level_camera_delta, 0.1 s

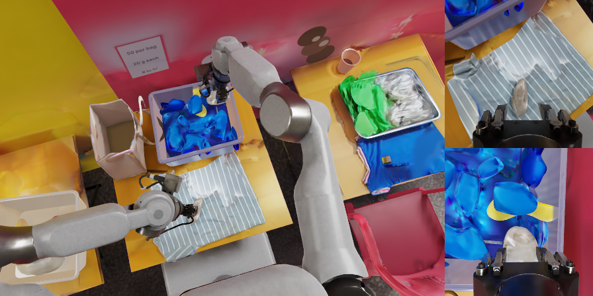R -22 1094 551, -12 99 6, -29 -9 95, 47. L -112 1068 144, 17 97 16, 95 -12 -29, 51. Camera 1256, 0 95 31, 100 0 0

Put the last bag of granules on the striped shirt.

R497498500501501501455 L500500500500500500501
